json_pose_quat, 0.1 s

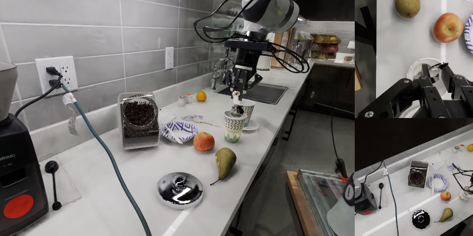R 342 -264 191, 12 31 -94, 95 -30 2, 24. Camera 363 493 413, 23 -89 -40, -96 -27 3
{"arm": {"position": [0.342, -0.264, 0.191], "rotation": [0.092, -0.794, -0.584, -0.142], "gripper": 0.024}}

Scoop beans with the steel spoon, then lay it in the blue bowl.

{"arm": {"position": [0.343, -0.286, 0.163], "rotation": [0.159, -0.777, -0.569, -0.218], "gripper": 0.000}}
